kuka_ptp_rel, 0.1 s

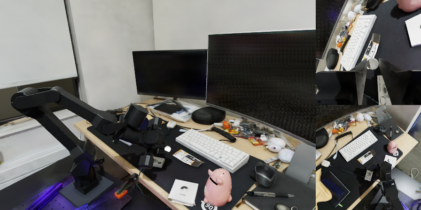R joints -45 59 19 6 -8 49, 235 -198 102, 68 -48 -56, -71 -22 -67, 21. Camera -295 -565 508, 75 56 -33, 58 -81 -5

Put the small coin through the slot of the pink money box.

PTP_REL {A1 -2.21, A2 2.24, A3 0.94, A4 1.79, A5 -1.33, A6 5.53}
GRIP(17.2)
